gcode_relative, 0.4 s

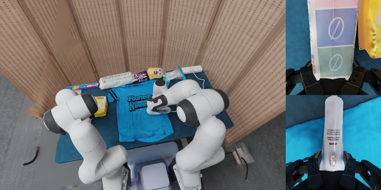R 454 -95 76, 0 0 -100, -98 20 0, 45. L 430 502 32, 0 0 -100, -13 -99 0, 66. Camera -163 42 1186, 56 -2 -83, -7 -100 -2

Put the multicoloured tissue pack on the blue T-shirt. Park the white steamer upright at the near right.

T1 G91 G1 X-5.8 Y-16.1 Z35.7 A0.0 B0.0 C0.0 S5.3
T2 G91 G1 X1.0 Y-11.0 Z76.8 A0.0 B0.0 C0.2 S26.6
